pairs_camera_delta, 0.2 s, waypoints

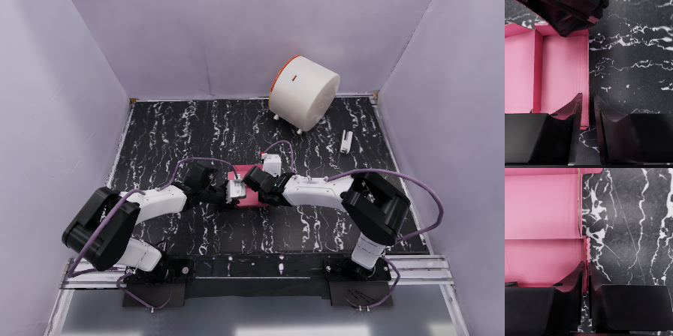R 53 90 907, -3 -12 99, 100 -3 3, 6. L -53 126 876, 81 24 53, 5 88 -47, 18. Camera 856, 0 -51 -86

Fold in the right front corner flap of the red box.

R: position x=+0 y=+0 z=+0 rotation rx=+0.0 ry=+0.1 rz=+0.0 grip=-4 | L: position x=-1 y=+0 z=-1 rotation rx=-0.2 ry=-0.1 rz=+0.1 grip=+1
